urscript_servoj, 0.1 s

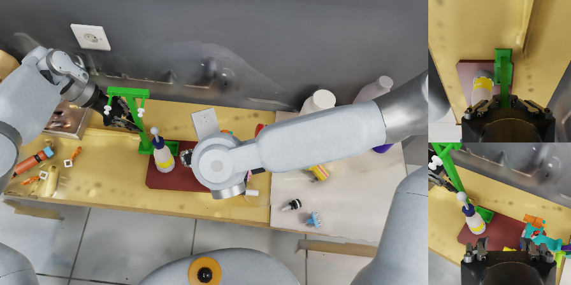R joints -140 -55 100 124 153 0 71, 450 -52 233, 50 5 -87, 9 -100 -1, 60. L joints -30 -73 108 -38 107 18 -74, 610 96 143, -16 -54 -83, 96 -29 0, 16. Camera 84 -4 991, 45 -10 -89, -23 -97 0
servoj([-2.4369, -0.9623, 1.7400, 2.1577, 2.6686, -0.0086, 1.2451]) # right
rq_move(104) # right
servoj([-0.5154, -1.2765, 1.8930, -0.6617, 1.8757, 0.3165, -1.2951]) # left
rq_move(215) # left

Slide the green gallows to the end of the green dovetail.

rq_move(103) # right
servoj([-0.5172, -1.2801, 1.8926, -0.6740, 1.8759, 0.3126, -1.2860]) # left
rq_move(255) # left
